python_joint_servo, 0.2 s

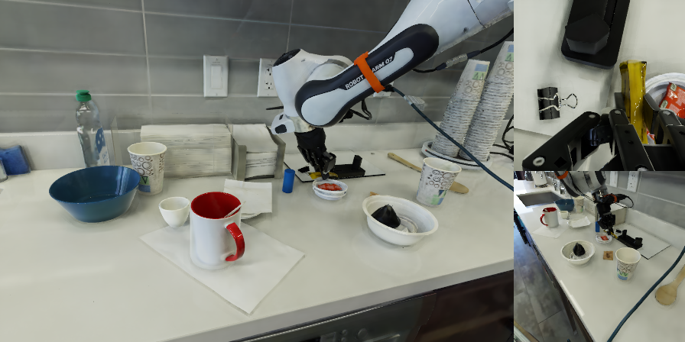R joints -20 42 22 -89 -46 113 -57, 657 -135 39, -13 -44 -89, -98 18 6, 19. Camera 217 506 395, 67 -60 -44, -64 -77 8
arm.servo_j([-0.353, 0.735, 0.376, -1.560, -0.799, 1.978, -0.999])
arm.gripper.move(0.019)

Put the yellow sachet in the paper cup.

arm.servo_j([-0.404, 0.629, 0.411, -1.588, -0.725, 1.930, -1.061])
arm.gripper.move(0.009)
